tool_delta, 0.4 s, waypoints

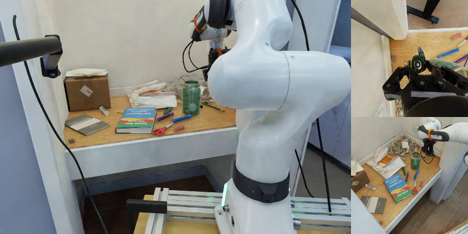R 208 336 1165, 9 97 -21, -96 3 -26, 54. Camera 482, 0 39 92, 100 0 0

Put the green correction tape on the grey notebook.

R514597418494493539459
